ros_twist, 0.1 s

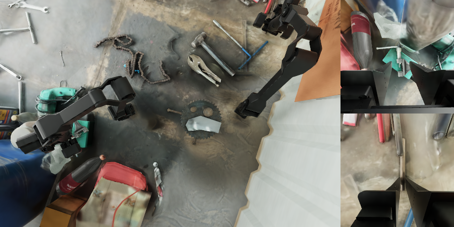R 437 -449 16, 29 -15 -94, -42 -91 1, 8. L -125 534 168, -21 39 -90, 87 49 1, 40. Camera -50 55 861, 4 3 -100, 0 -100 -3

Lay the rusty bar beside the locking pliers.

right_twist: {linear: {x: -0.053, y: 0.026, z: 0.031}, angular: {x: 0.00, y: 0.00, z: 0.00}}
right_gripper: {position: 0.000}
left_twist: {linear: {x: 0.000, y: 0.000, z: 0.000}, angular: {x: 0.00, y: 0.00, z: 0.00}}
left_gripper: {position: 0.040}
